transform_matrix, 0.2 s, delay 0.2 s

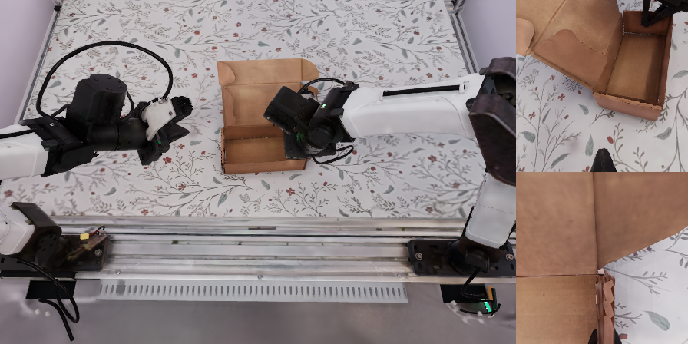R 243 -96 40, 41 2 -91, 7 -100 1, 8. L 220 156 117, 40 -71 -58, -91 -37 -18, 0. Camera -179 13 750, 45 -1 -90, 1 -100 2
right matrix: 0.909 0.070 0.410 0.243 0.069 -0.997 0.018 -0.096 0.410 0.012 -0.912 0.040; gripper: 0.008
left matrix: 0.087 -0.913 0.398 0.220 -0.597 -0.367 -0.713 0.156 0.798 -0.175 -0.577 0.117; gripper: 0.000

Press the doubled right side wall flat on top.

right matrix: 0.909 0.071 0.411 0.243 0.070 -0.997 0.019 -0.096 0.411 0.011 -0.911 0.040; gripper: 0.007
left matrix: -0.449 -0.892 0.057 0.199 -0.385 0.136 -0.913 0.107 0.806 -0.432 -0.404 0.085
